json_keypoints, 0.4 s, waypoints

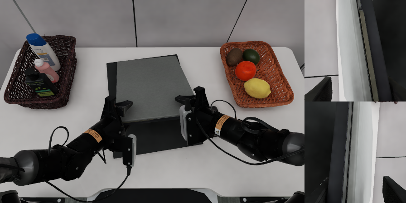R 278 -83 150, 62 61 -49, 52 15 84, 53. L 261 70 150, 74 -48 -48, -52 4 -85, 54. Camera -3 2 688, 49 0 -87, 0 -100 0
{"right": {"points": [202.9, -156.3, 208.3, 259.0, -88.5, 119.0, 296.6, -77.7, 180.6]}, "left": {"points": [172.8, 127.1, 206.9, 241.8, 71.2, 118.1, 280.6, 68.0, 181.3]}}

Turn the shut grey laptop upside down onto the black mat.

{"right": {"points": [244.2, -144.0, 300.9, 322.1, -83.8, 231.6, 333.5, -82.9, 248.0]}, "left": {"points": [223.0, 139.7, 294.3, 305.6, 78.5, 231.5, 316.9, 80.2, 247.9]}}
